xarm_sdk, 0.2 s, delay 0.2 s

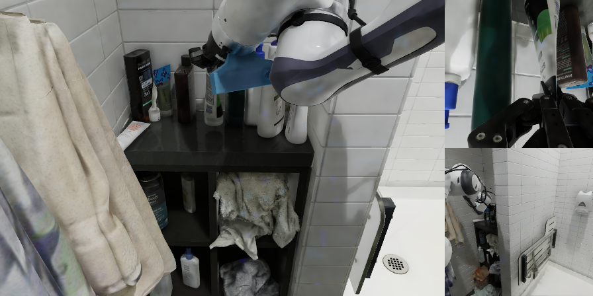R 834 346 158, 79 9 -61, -12 99 0, 7. Camera 137 488 397, 82 -19 -54, -23 -97 0
arm.set_servo_cartesian([833.6, 345.7, 157.9, -179.8, 52.6, -173.2])
arm.set_gripper_position(64)

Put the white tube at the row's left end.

arm.set_servo_cartesian([831.0, 344.5, 155.0, -179.7, 52.3, -173.1])
arm.set_gripper_position(0)
